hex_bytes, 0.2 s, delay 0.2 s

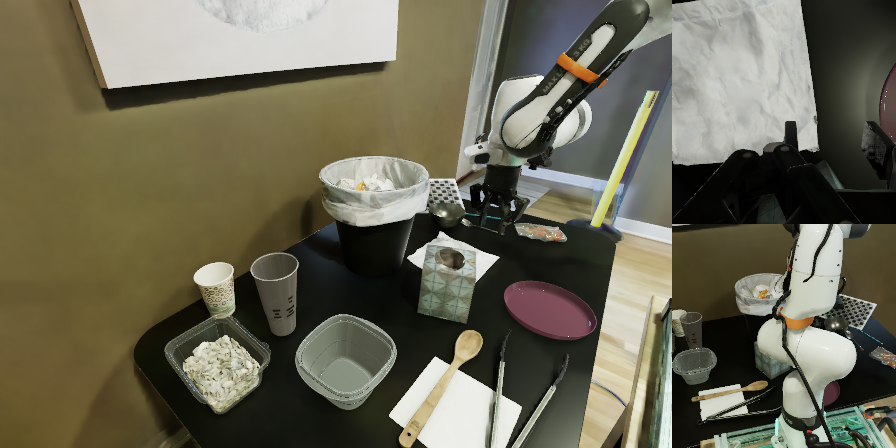R 384 410 734, 2 100 1, 58 0 -81, 45. Camera 566, -1 47 88, 100 3 0

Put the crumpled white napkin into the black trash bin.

80680885E7FC7FB7AD73F
